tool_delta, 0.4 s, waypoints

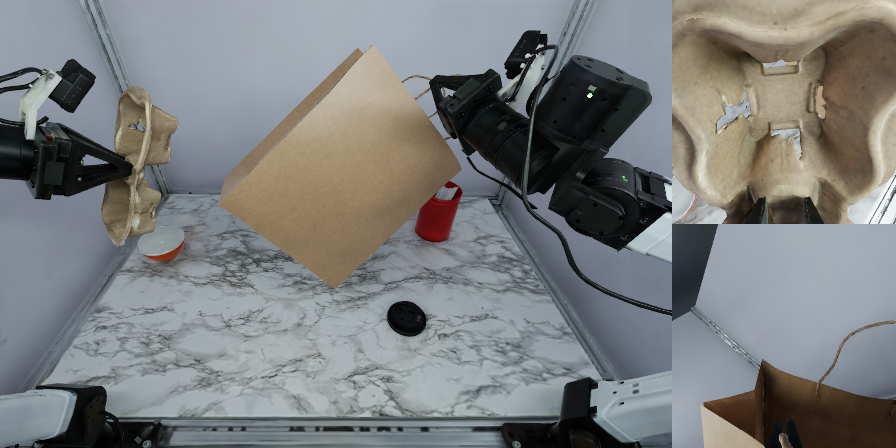R 143 133 458, -42 -20 89, 55 73 42, 3. L -283 219 375, 61 50 62, 72 0 -70, 21. Camera 647, 1 64 77, 100 -2 0

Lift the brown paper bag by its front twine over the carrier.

R447479489496496477497 L501500500500500500479
